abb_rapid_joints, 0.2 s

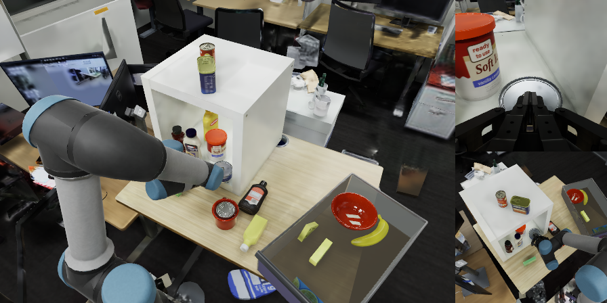R joints -181 -74 126 -27 106 -173, 532 55 88, 86 -29 -41, -32 -95 0, 2. Camera -135 -339 975, 62 32 -71, 46 -89 0
MoveAbsJ [-181.2,-74.2,125.9,-26.5,106.0,-172.6], vmax, fine, tool0;
g_MoveTo 1.7;

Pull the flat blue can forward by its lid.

MoveAbsJ [-181.0,-76.0,125.7,-24.3,106.1,-172.5], vmax, fine, tool0;
g_MoveTo 1.2;
